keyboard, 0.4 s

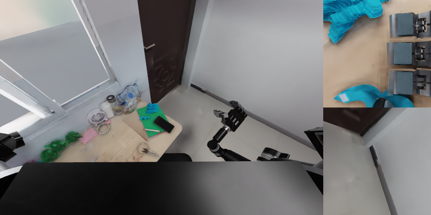R 467 723 492, -19 75 64, -98 -6 -21, 114, tips -112 -40 144, -162 -174 130, -136 -195 131, -109 -214 123. L -382 812 -56, -45 89 11, 63 23 74, 13, tips -110 73 125, -90 88 119, -66 106 119, -45 126 113. Base. Camera 819, -1 81 59, 100 1 0

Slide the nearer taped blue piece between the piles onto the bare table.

L> d17 r2 w3 e3 x1
